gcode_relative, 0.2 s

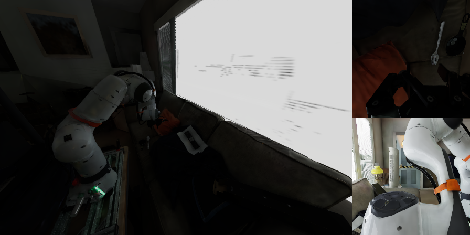R 379 517 143, 4 21 -98, -100 8 -3, 63. Camera 270 -455 794, 31 82 -48, 93 -36 0

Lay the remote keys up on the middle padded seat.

G91 G1 X15.0 Y-20.1 Z11.3 A0.1 B-1.0 C0.1 S62.5
